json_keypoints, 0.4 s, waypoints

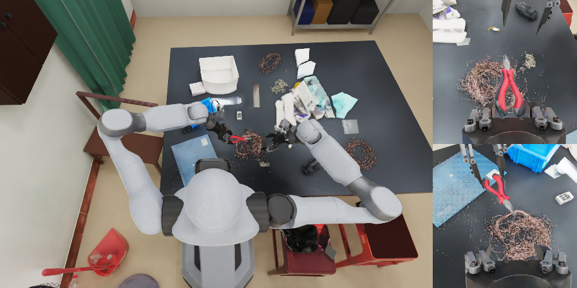R 397 -265 172, 29 45 -85, 88 -48 4, 75. L 436 -101 152, -4 -57 -82, -100 7 0, 51. Camera -142 -8 1231, 46 -1 -89, -4 -100 -1
{"right": {"points": [362.3, -318.7, 273.4, 355.4, -242.0, 169.9, 438.3, -287.3, 174.0]}, "left": {"points": [441.4, -33.2, 250.4, 401.2, -98.8, 151.8, 471.5, -103.7, 151.6]}}

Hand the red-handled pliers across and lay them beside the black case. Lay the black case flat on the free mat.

{"right": {"points": [414.0, -243.7, 303.1, 378.5, -182.7, 195.1, 471.8, -199.0, 196.7]}, "left": {"points": [441.6, -33.1, 250.3, 421.2, -100.2, 151.8, 451.5, -102.3, 151.6]}}
